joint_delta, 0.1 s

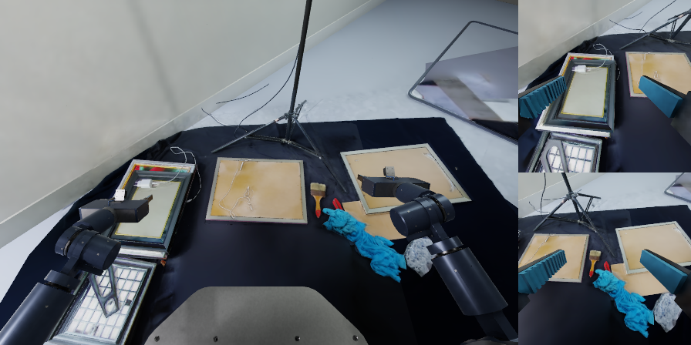R joints 112 -91 73 77 -9 -51 -158, 639 -402 422, 74 2 -67, 0 -100 -3, 92. L joints -79 -90 106 -101 21 43 -23, 584 416 377, 75 0 -66, 0 -100 -1, 92. Torso joints 227. Base. Camera 152 -1 1112, 59 -1 -81, 0 -100 1

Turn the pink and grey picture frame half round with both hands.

B510497502
